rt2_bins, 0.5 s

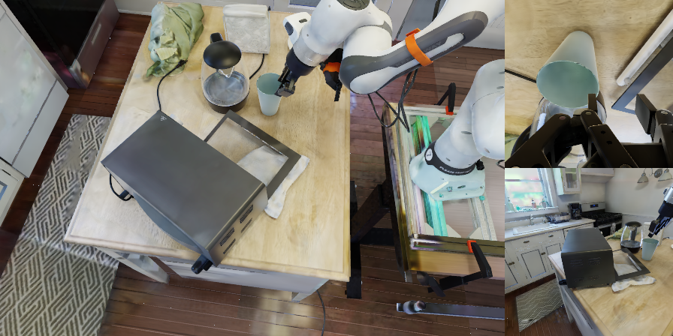R 498 -119 197, 34 -14 -93, 15 98 -10, 43. Camera 515 520 931, 5 -46 -89, -100 -9 -1

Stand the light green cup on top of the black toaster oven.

0 132 124 118 126 127 128 132
